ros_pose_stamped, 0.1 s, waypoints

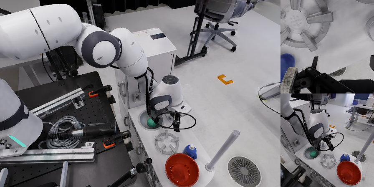R 680 -1 72, 20 -13 -97, 49 87 -2, 88. Camera 288 -472 965, 22 63 -74, 94 -33 0
pose: {position: {x: 0.6799, y: -0.0014, z: 0.0719}, orientation: {x: 0.251, y: 0.960, z: -0.039, w: 0.115}}
gripper: {position: 0.0876}

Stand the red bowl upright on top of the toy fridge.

pose: {position: {x: 0.6084, y: -0.0520, z: 0.1234}, orientation: {x: 0.118, y: 0.986, z: -0.091, w: 0.071}}
